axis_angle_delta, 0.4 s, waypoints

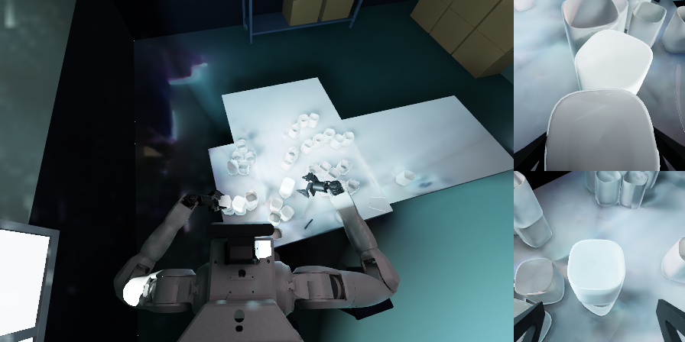R 508 -316 228, 36 73 -59, 90 -44 0, 89. L 418 142 178, 12 -80 -59, -99 -14 0, 71. Camera 57 -33 1348, 43 -2 -90, -1 -100 1

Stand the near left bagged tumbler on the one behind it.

right position: 0.0 0.0 0.0; gripper: 9.0
left position: 0.6 0.0 -0.8; rotation: 0.06 -0.06 -1.00 4.2; gripper: 6.1
